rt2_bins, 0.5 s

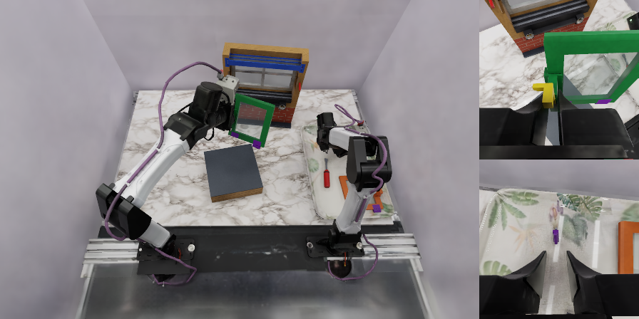R 391 -430 46, 16 -87 -47, -98 -18 -2, 30. L 366 64 296, 72 -45 -52, -48 -87 8, 12. Camera -167 47 949, 50 -1 -87, -2 -100 0

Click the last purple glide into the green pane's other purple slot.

0 132 115 121 128 130 125 162 128 128 128 128 128 128 255
